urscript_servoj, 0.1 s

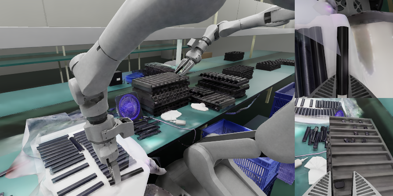R joints 5 -53 -104 -79 52 -7 51, 622 -82 233, 18 69 -70, 98 -12 13, 38. L joints -25 79 159 -67 -11 -31 -45, 336 560 16, -2 -15 -99, -99 14 0, 19. Camera -94 782 490, 71 -60 -36, -64 -77 0
servoj([0.0869, -0.9268, -1.8228, -1.3843, 0.9094, -0.1180, 0.8838]) # right
rq_move(174) # right
servoj([-0.4394, 1.3789, 2.7679, -1.1625, -0.1889, -0.5395, -0.7931]) # left
rq_move(215) # left

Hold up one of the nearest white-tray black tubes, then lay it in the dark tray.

servoj([0.0937, -0.9324, -1.8394, -1.3937, 0.9199, -0.1256, 0.8738]) # right
rq_move(173) # right
rq_move(227) # left
